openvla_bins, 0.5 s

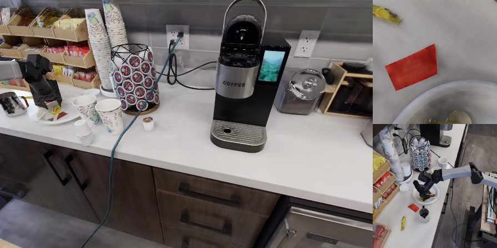R -621 -83 847, -34 27 90, 86 -29 41, 49. Camera 453, 0 -81 -59

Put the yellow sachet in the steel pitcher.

129 129 128 128 128 128 151
